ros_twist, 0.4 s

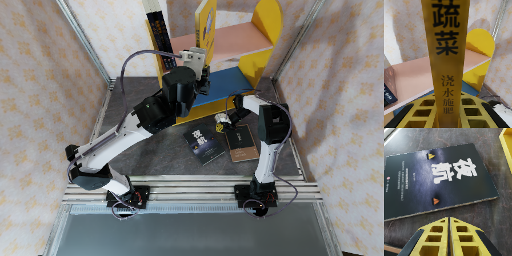R 321 -148 50, -26 69 -68, 94 33 -2, 0. L 311 -31 492, 94 -34 -7, -34 -94 5, 12. Camera -112 1 854, 48 0 -87, -1 -100 0

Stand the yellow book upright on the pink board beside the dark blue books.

right_twist: {linear: {x: 0.000, y: 0.000, z: 0.000}, angular: {x: 0.00, y: 0.00, z: 0.00}}
right_gripper: {position: 0.000}
left_twist: {linear: {x: 0.057, y: 0.040, z: -0.017}, angular: {x: 0.00, y: 0.00, z: 0.42}}
left_gripper: {position: 0.000}
